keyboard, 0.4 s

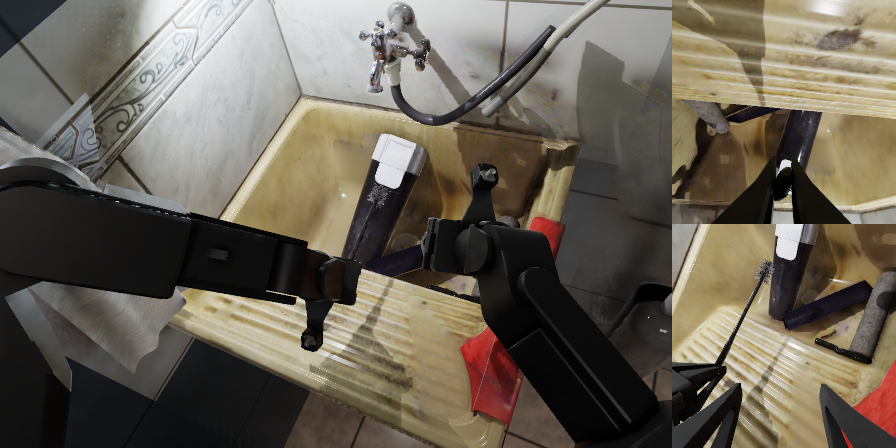R 31 590 361, -34 74 57, 91 42 0, 59. L -139 680 369, 13 91 39, -95 0 31, 11. Camera 986, -18 80 57, 98 21 0

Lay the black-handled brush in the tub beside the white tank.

R> d9 r3 s10 i1 q1 l1 L> x11
